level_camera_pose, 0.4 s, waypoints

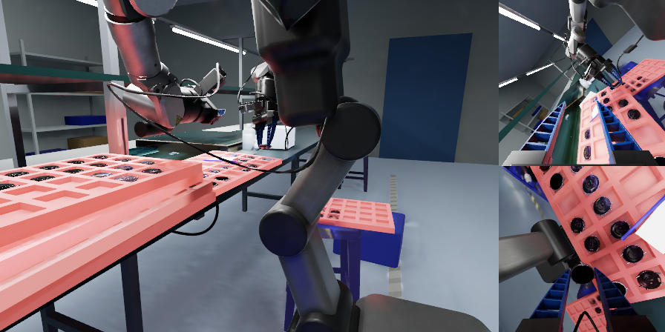R 57 151 1095, -7 93 -37, -55 27 79, 43. L -105 7 931, 37 -1 93, 69 67 -27, 60. Camera 245, 0 21 98, 100 0 0
R514538524493593463445527579043 L474502483537499593569567473060

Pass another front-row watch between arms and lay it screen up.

R510550533498600503460496591032
